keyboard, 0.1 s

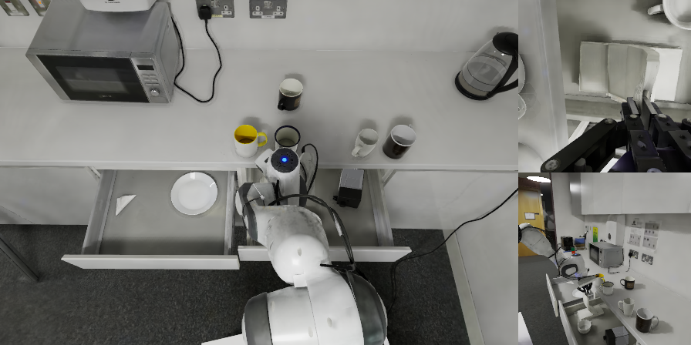R 72 1051 474, 2 98 22, -1 22 -98, 9. Camera 1073, 0 89 45, 100 0 0

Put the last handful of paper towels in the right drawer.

> f21 s10 x9
